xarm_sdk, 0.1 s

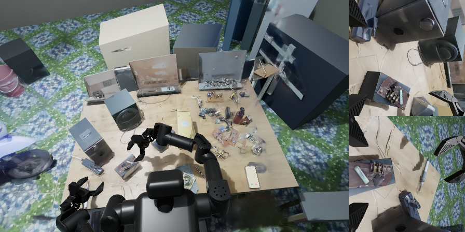R 396 231 170, -34 64 -69, 87 48 2, 96. L 266 447 167, 76 -31 -56, -38 -93 0, 108. Camera -136 -41 1393, 56 -4 -83, -10 -100 -2
right.set_servo_cartesian([395.7, 230.9, 169.8, 178.4, -46.3, 120.1])
right.set_gripper_position(754)
left.set_servo_cartesian([265.6, 446.9, 166.9, -179.9, -55.7, -22.4])
left.set_gripper_position(850)

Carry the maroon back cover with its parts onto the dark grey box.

right.set_servo_cartesian([399.7, 227.8, 179.3, 178.1, -46.3, 120.4])
right.set_gripper_position(758)
